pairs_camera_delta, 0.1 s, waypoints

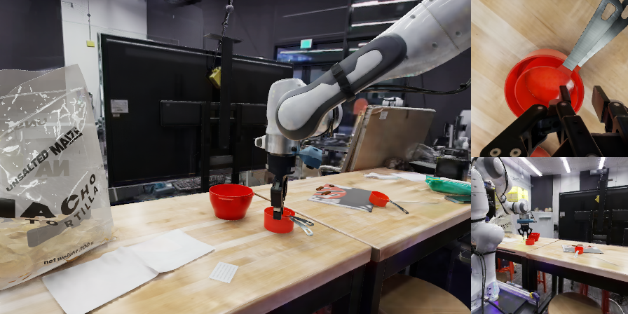R 116 150 741, -2 98 21, -31 20 -93, 30. Camera 330, 4 -98 -17

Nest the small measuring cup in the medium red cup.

position x=+29 y=-28 z=+14 rotation rx=-0.4 ry=+0.2 rz=+0.5 grip=-1
